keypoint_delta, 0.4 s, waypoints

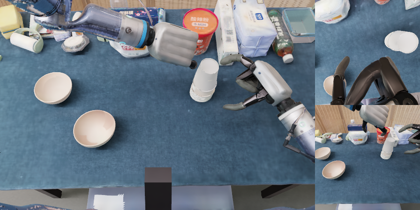R 167 513 345, -99 11 2, -2 -36 93, 98, tips -34 63 141, -32 155 135, -35 79 81, -47 80 67, -56 85 47. L 38 506 425, -7 98 20, 96 12 -24, 77, tips 28 76 133, 40 146 136, 33 87 75, 49 84 63, 61 85 46. Camera 701, -1 87 49, 100 1 0

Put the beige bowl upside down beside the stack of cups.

R406511501497502503501447485t500500500i500500500 L431556479455503404444476395t500501500i500499500
